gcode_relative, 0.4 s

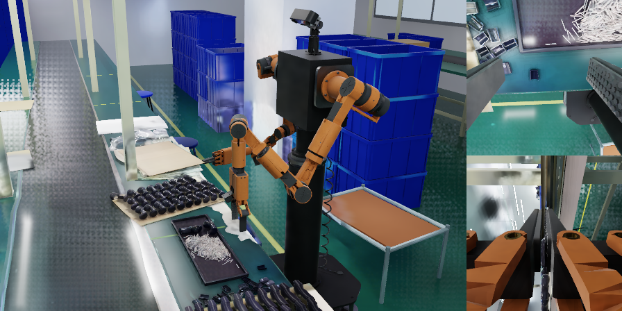R 282 -587 22, 96 27 0, 0 0 -100, 2. L 455 384 169, -1 -2 -100, -4 -100 2, 73. Camera 940 1679 915, -32 -88 -34, -94 34 0

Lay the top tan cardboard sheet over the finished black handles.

T1 G91 G1 X-16.7 Y-0.3 Z64.2 A0.0 B0.0 C0.0 S0.0
